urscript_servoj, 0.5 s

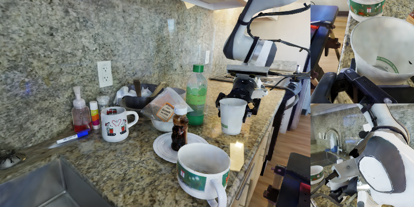R joints -25 29 -20 -121 42 91 15, 369 -149 91, -6 86 -51, 100 6 -1, 76. Camera 206 437 338, 62 -71 -33, -76 -65 -1
servoj([-0.4335, 0.5078, -0.3498, -2.1068, 0.7366, 1.5912, 0.2551])
rq_move(35)

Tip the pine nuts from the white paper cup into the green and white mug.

servoj([-0.4534, 0.6162, -0.3294, -2.0353, 0.7783, 1.5892, 0.2350])
